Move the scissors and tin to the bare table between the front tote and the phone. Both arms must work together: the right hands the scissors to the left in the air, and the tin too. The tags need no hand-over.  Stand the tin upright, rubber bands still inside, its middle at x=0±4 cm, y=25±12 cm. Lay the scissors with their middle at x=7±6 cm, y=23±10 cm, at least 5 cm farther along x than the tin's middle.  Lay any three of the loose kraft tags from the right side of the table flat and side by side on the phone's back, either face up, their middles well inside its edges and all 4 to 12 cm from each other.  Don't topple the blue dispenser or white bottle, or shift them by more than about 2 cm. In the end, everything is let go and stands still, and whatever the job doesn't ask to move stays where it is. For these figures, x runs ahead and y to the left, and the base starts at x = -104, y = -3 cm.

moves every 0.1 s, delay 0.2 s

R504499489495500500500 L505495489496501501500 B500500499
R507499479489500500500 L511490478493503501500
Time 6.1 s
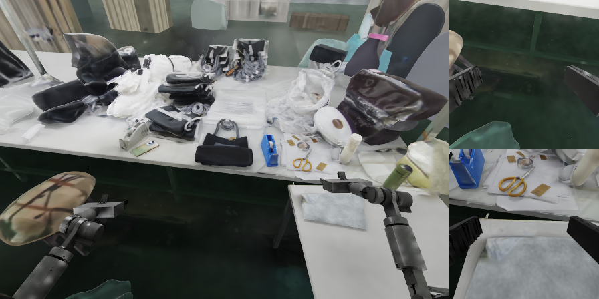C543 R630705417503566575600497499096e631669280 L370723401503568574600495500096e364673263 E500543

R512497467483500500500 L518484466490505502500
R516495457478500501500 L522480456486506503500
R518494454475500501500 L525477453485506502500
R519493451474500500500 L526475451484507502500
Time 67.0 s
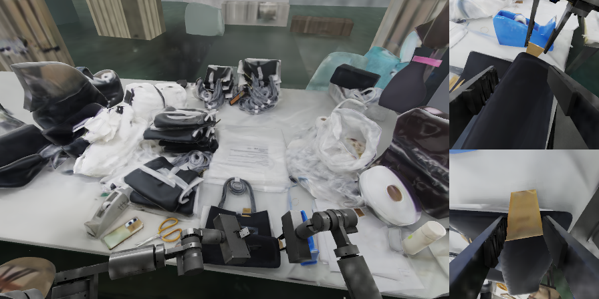C542 R560718343483597517505518402038e601666259 L533707343577560523529499404057e401657292 E500543

R498474507493474491490
R497481507501472491490
R497488507508470492490
R497491504508469492490
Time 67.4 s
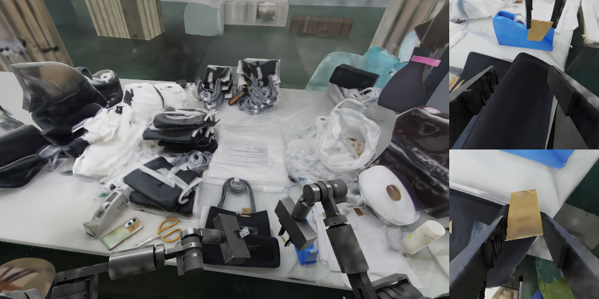C542 R560707344493600500541503409038e599663278 L533707343577560523529499404057e401657292 E500543

R496491504508469492490
R495491504508469492490e507501506
R495491505508469493490e508501505
R495493504508470494490
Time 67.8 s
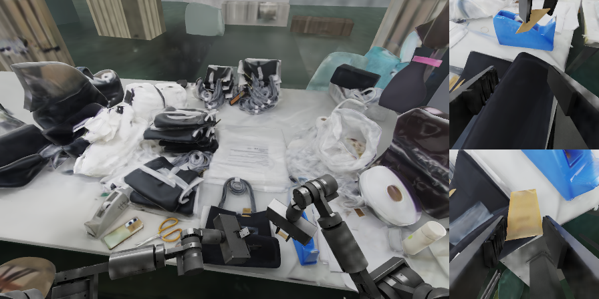C542 R558702346503599512580505440038e603663284 L533707343577560523529499404057e401657292 E500543

R496495504509470494490
R499498503511470498490
R501500501511470502490
R502502500511470503490
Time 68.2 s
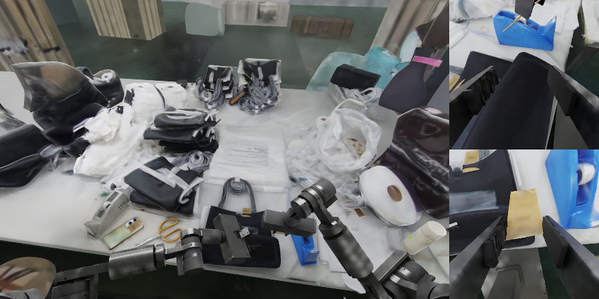C542 R555699348501596528599503485038e611664285 L533707343577560523529499404057e401657292 E500543

R502502500511470503490
R504502499511470502490
R504502500511470502490
R503503500511471503490e551492491
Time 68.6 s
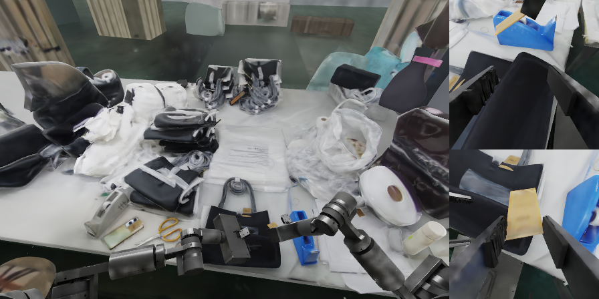C542 R554699348479589540594507534038e633666281 L533707343577560523529499404057e401657292 E500543

R504503500511471503490e550489492
R504504499508470506490
R504504499504470509490
R506504500503471509490
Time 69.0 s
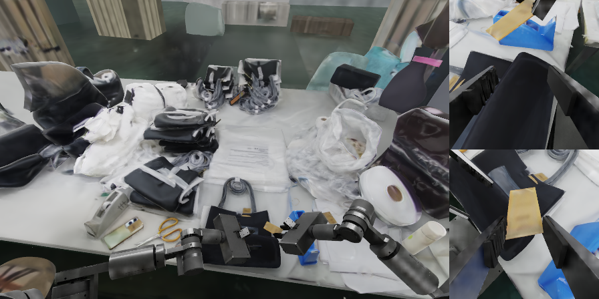C543 R554699348453580538566503575038e655662280 L533707343577560523529499404057e401657292 E500543

R504503501503470509490
R504503501503471509490
R503502502503471510490
R502502501502475508490 L500499500
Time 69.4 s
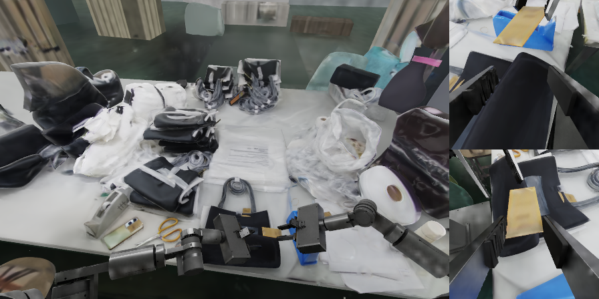C542 R554700346429569513522505597038e670653286 L533707343577560523529499404057e401657292 E500543

R500501502501479507490e480503518
R499500501501484506490e481504514 L507493499500502499500
R498499502501490505490 L514486498501505499500
R499500501501495502490 L518488500501504500500
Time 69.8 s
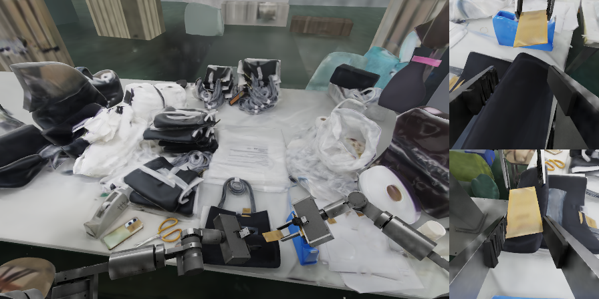C542 R555702346421560485484502599038e666653294 L534706343577559522528499404057e401657292 E500543

R499499501500498500490 L521492502
L523496503
L523499505
L518500504
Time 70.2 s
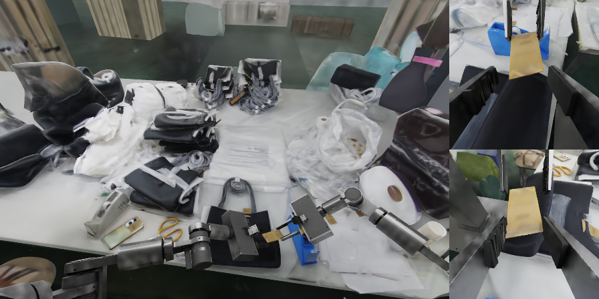C542 R555701346421558480476501597038e662653297 L541702343578559520524500403057e407653296 E500543

L512500502
L506499501
hold
hold
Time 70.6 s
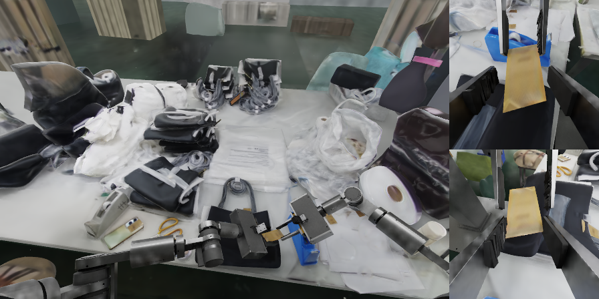C542 R555701346421557480476501597038e662653297 L549702345578559520525499403057e415650297 E500543

hold
L500499498500501500475
L500497497500501500475
L499498499501500500493
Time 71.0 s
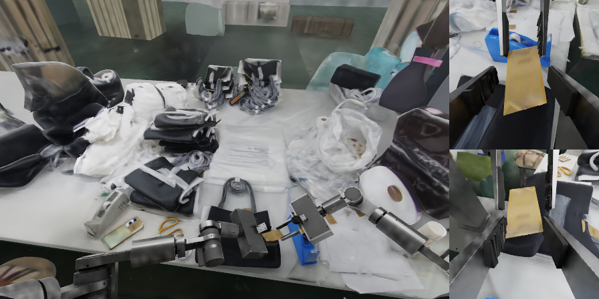C542 R555701346421557480476501597038e662653297 L549702345578559520524500403057e415649298 E500543

L500499500501500500494
L500500500500500500494
L500500500500500500494
R500500500500501500518 L500500500500500500504
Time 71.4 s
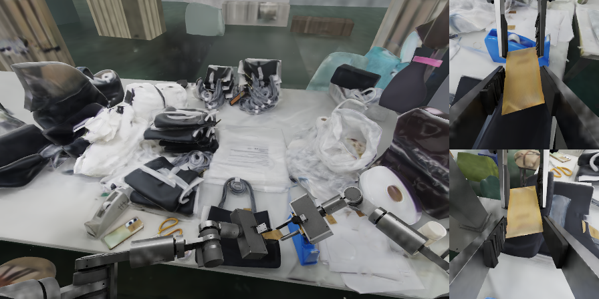C542 R555701346421557479476501597038e662653297 L549702344578559519524500403038e415650298 E500543

R500500500500501500518
R503499500500500500505 L495500500500498500500
R505498501 L491501501499497500500
R512494503 L474503502499492500500
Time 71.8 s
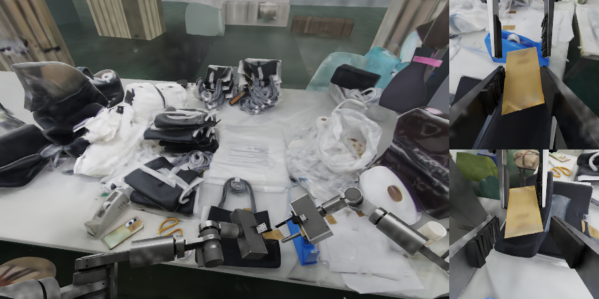C542 R555701346421557480476501597055e663653296 L549701344578559520524500403038e414650296 E500543

R519491505 L457504504499486501500
R522494508500506496500 L445508504498482501500
R522496509499512493500 L439507505498480501500
R525498510499516491500 L437509504498480501500
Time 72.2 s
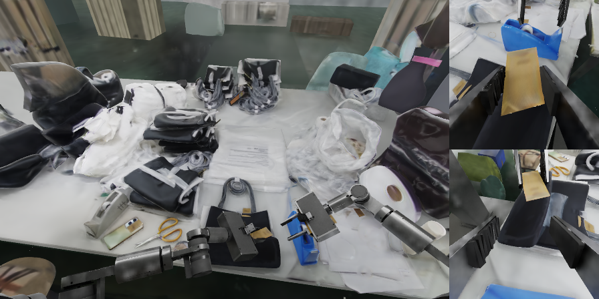C542 R560699347421557480476501597055e666651296 L538702346575560529536500407038e407657289 E500543

R526500512499518488500 L436508504498480501500
R526502511499518488500 L436509504498480502500
R526502511499518489500 L437509504498480502500
R526503511498518488500 L437509504498480501500
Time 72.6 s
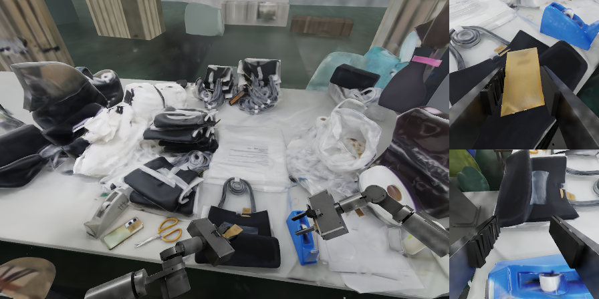C543 R571698353427569497500505600055e676647292 L509704349561562550564499423038e395665268 E500543

R525504512499518488500 L437509504498480501500
R524504512499518489500e502499497 L437510504498479501500
R524505511499518489500e498502499 L437510505498479501500
R524507511497518490500 L437510505498477501500
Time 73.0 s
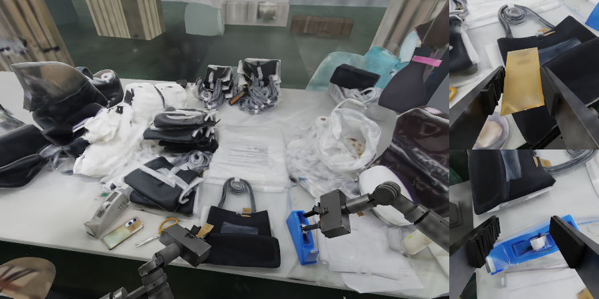C543 R584701359446583516534504594055e682643291 L477708352538564566587499451037e388667249 E500543

R526508512495518490500 L437510505498474500500e509495472
R528511514494518491500 L438511504497473499500e511496479
R530514515492518493500 L438511504497473499500
R531517515492519493500 L438510505497474500500
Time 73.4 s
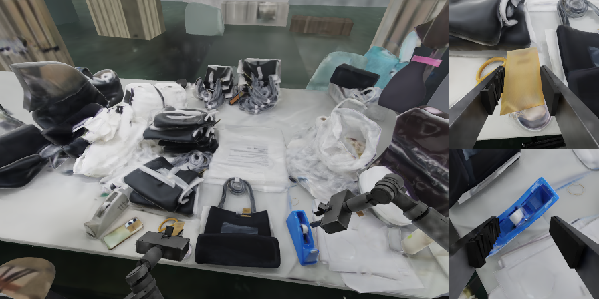C543 R597705364467592523560502580055e680644292 L448712355510567574599499487037e389666237 E500543

R530518515492519493500 L438510505497474500500
R529520513491518493500 L438511506498473499500
R528521514492518493500 L438511506498473499500e502503517
R526519514492517493500 L441514508497476500500e497505524
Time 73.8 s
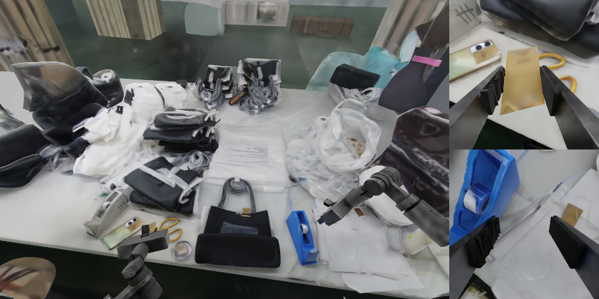C543 R611713370484597517581503559055e676645297 L420717357480570568596499529037e393666236 E500543

R526516513492516494500 L442517511498477500500
R523511512494513497500 L452519512499484499500
R522507511496509498500e491500507 L462520513500491499500
R519504509497507498500 L473519509500494500500
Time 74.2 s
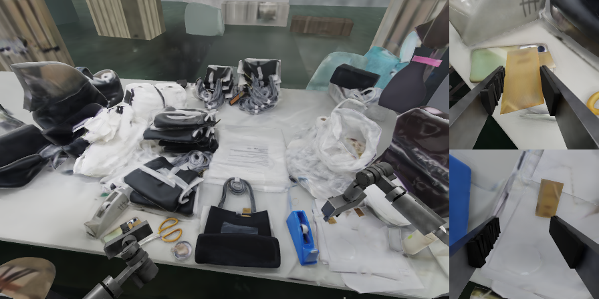C543 R623721376497600507592500538055e670645303 L396723359459572555580500560037e393667244 E500543

R514503507497506500500 L484518506500497500500
R510501506498504500500 L491516503
R506500504499503499500 L496514501
R503501502 L498507500
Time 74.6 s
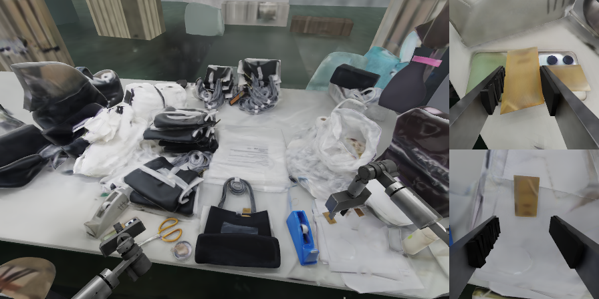C542 R632723380500600501596500526055e667644307 L384733363454573551574499567037e389668250 E500543

hold
hold
hold
R498512501500500501489 L500500500500500500514
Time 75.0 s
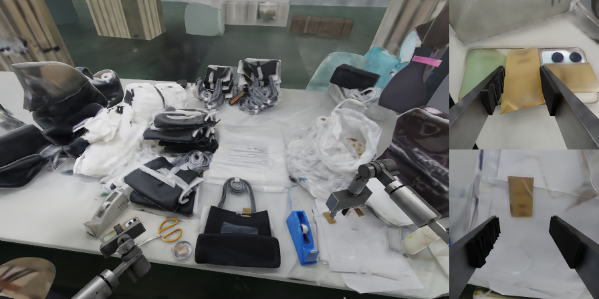C542 R633723380501600500597499525055e666644307 L383736363454573551574499567037e389668250 E500543

R496524501500500501489 L500500500500500500510
R497524499 L500498500
R498521499 L500496500
R499518500 L505486499
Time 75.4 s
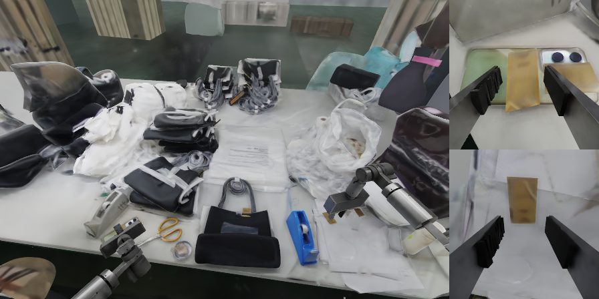C542 R632729381500600500597500524045e665645307 L383736363454573551574499567048e389668250 E500543

R499515500 L511476498500502500500
R499509499 L523475493500506501500
R500503499 L533477489500509501500
L531482490500509500500
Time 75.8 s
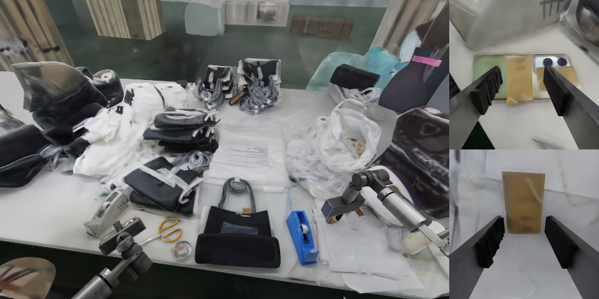C542 R632737381500600500597500524045e662647307 L385729363455573552575499567048e390668249 E500543

L526485491500507500500
L518489493500505501500e497500497
L511494496500503500500e493501500
L505497499
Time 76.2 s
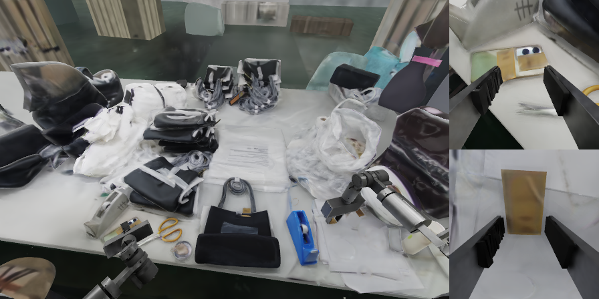C543 R632737381500600500597500525045e662647307 L398720359461572557582500557048e393667243 E500543

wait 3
R500501500
R500502500
hold
R500502500
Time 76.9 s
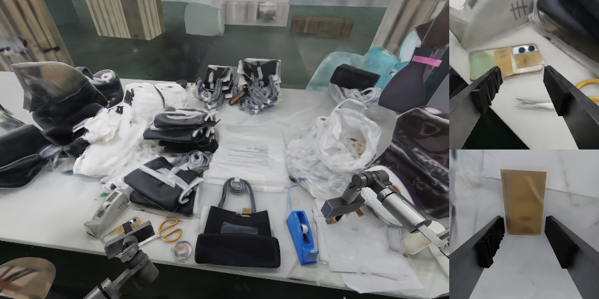C543 R632738381500600500597500525045e662647307 L401719358462572558584500555048e391667243 E500543

hold
hold
hold
hold
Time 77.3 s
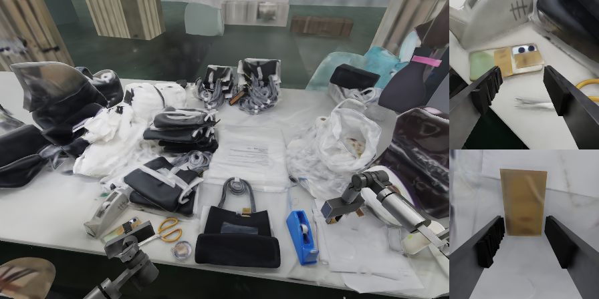C543 R632738381500600500597500525045e661647307 L401719358462572558584500555048e391667243 E500543

R500500500
R500499500
R500500500
hold
hold
hold
R500499501
hold
hold
hold
hold
hold
R500500499
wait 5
R500500499500500501484
R500500499500500501484
R500500500500499500491
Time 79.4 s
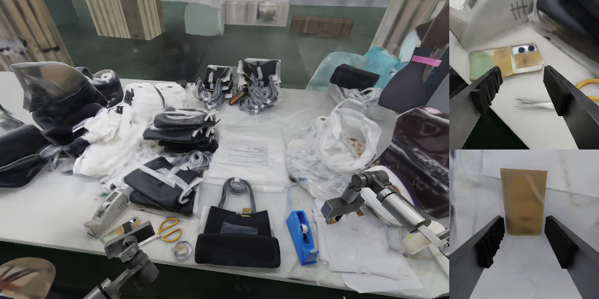C543 R632738381500600500597500525041e661647307 L401719358462572558584500555048e391667243 E500543

R500500500500499500491
R500500500500500500491
hold
hold
